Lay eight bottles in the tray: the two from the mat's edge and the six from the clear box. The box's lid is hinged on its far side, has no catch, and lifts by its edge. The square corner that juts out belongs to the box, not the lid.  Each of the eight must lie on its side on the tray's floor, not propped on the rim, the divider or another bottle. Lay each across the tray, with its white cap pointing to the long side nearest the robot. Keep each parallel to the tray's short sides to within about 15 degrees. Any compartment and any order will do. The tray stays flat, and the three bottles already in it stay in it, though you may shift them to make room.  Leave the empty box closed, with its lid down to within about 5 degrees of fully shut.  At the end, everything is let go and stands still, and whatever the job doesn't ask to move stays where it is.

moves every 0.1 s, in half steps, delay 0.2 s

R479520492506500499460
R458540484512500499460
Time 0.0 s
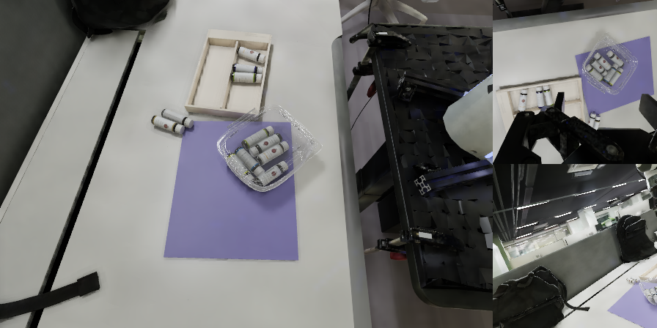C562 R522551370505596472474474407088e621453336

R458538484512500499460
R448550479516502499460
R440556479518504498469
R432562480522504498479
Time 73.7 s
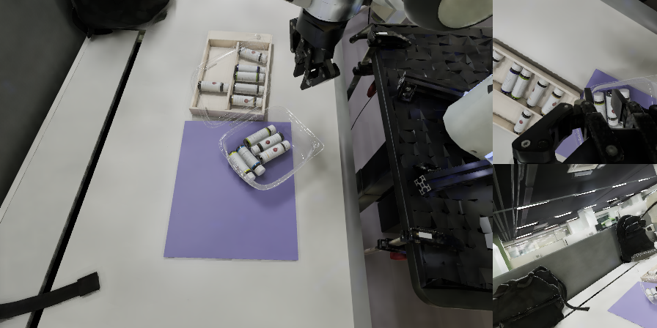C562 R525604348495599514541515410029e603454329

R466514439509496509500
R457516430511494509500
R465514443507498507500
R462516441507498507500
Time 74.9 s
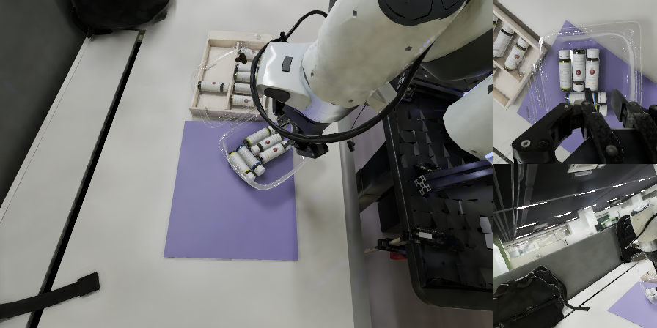C562 R516612322485596524549529418029e588458333

R482518504508502503500
R482516504508502503500
R482514504508502503500
R482512504508502503500
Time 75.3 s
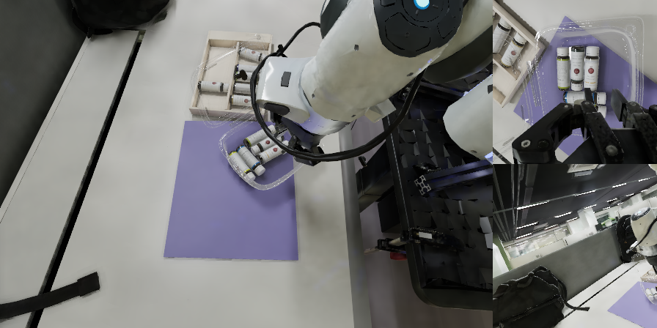C562 R515616322483595526551531419029e583460334

R485506507506502503500
R485500507506502503500
R487496511504502504500
R487494511506504503500
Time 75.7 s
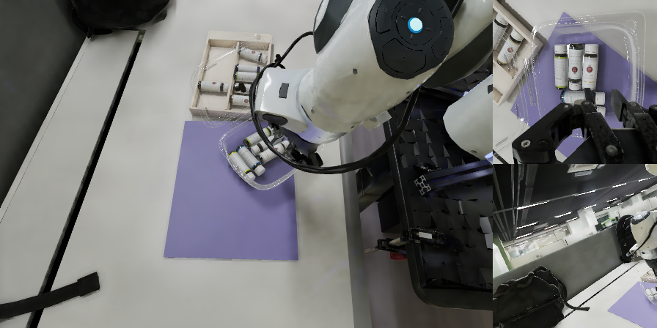C562 R515618321483595527551532420029e580461335

R489492511506504501500
R489492509504504502500
R491494507
R497496506
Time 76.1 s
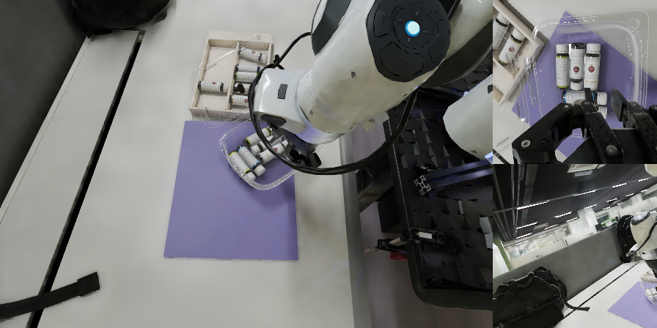C562 R514618322482594528551533421029e580462335

R500498504
hold
hold
hold
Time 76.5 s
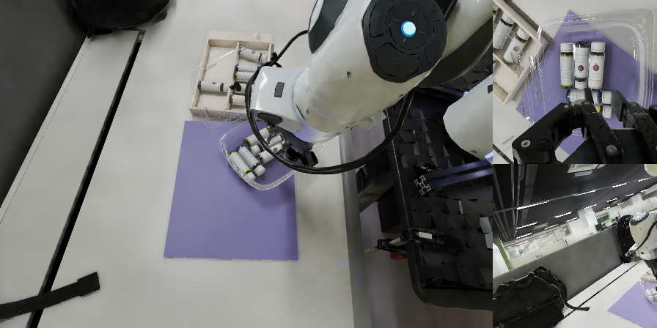C562 R513618322482594529550534420029e579462335

hold
R499520506
R495544513
R491564515
R487574513
R487572509
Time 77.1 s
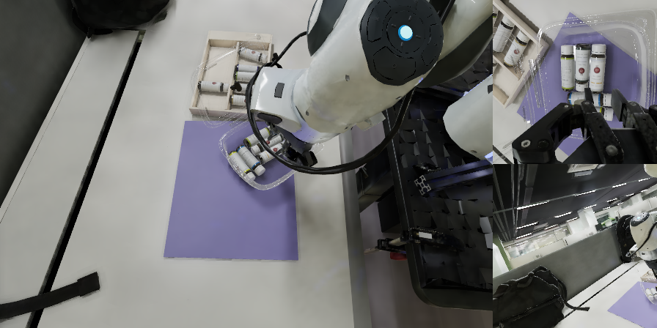C562 R513620324482594530549535420029e577463336

R486558505
R486548501
R486538501
R488534501
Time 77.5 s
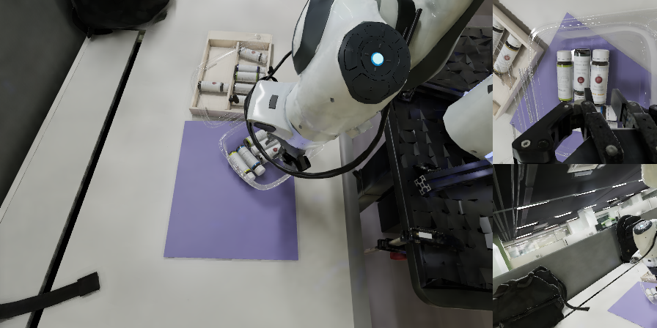C562 R512629326483594529549534419029e569469339

R490530501
R492526501
R494524501
R494524503
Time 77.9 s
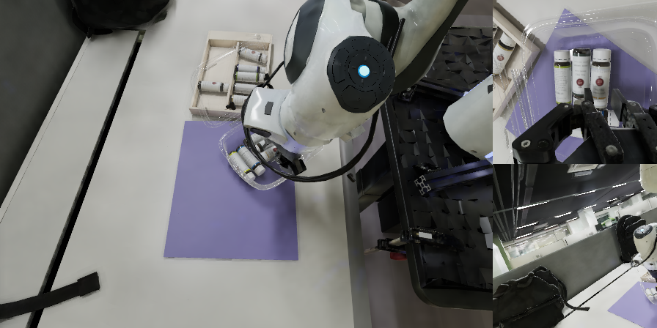C562 R511632326483594529549534419029e566471340

R494524503
R494520503
R496516500
R496512498
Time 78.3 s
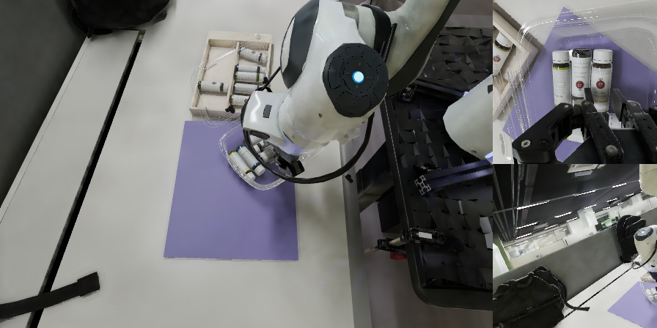C562 R511634327483594529549534419029e564473341

R498510498
R498508496
R500508498
R500508498
